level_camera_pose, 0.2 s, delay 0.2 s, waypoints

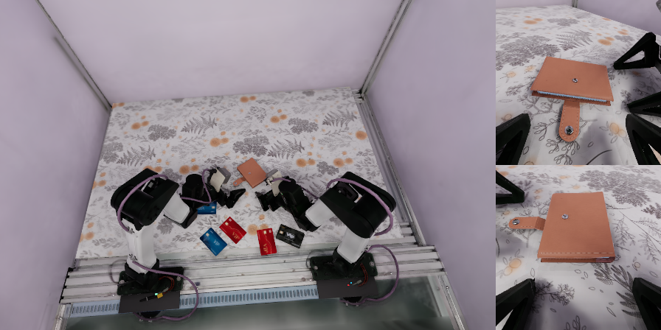R 55 899 415, -49 55 67, 81 0 59, 92. L -67 882 428, 77 33 55, 62 -16 -77, 93. Camera 912, -2 87 50, 100 2 0
R514725354451555567581500559092 L483721357577533555562484423093

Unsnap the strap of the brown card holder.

R512714346452560564574489566093 L484705367576534556561432459093
